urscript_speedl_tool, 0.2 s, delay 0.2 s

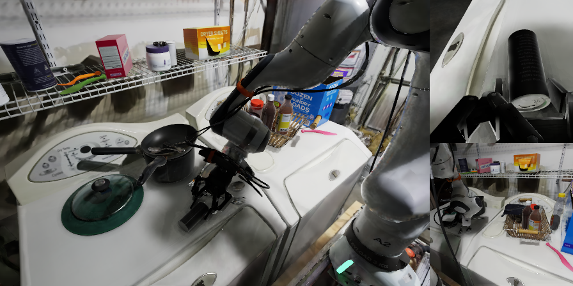R -32 549 403, -51 58 -63, -78 0 63, 56. Camera 557, 1 58 81, 100 -3 0

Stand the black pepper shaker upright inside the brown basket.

speedl(in_tool([0.000, 0.000, 0.000, 0.00, 0.00, 0.00]), a=5)
rq_move(92)
